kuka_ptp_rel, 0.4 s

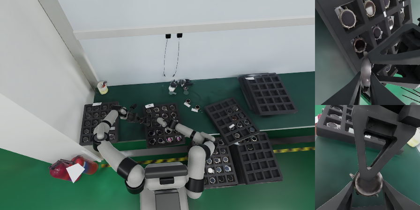R joints -28 32 -54 -103 5 1 -27, 446 114 121, 24 90 -37, 91 -7 40, 39. L joints -74 42 -83 -69 96 52 -35, 445 140 127, -4 -65 -76, -32 -71 62, 11. Camera -90 33 1316, 49 -3 -87, -9 -100 -1

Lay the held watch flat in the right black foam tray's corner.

R: PTP_REL {A1 -0.01, A2 0.01, A3 -0.02, A4 0.10, A5 -0.02, A6 0.00, A7 -0.06}
R: GRIP(52.9)
L: PTP_REL {A1 -0.05, A2 -0.11, A3 -0.10, A4 0.22, A5 -0.03, A6 -0.04, A7 -0.22}
L: GRIP(0.0)
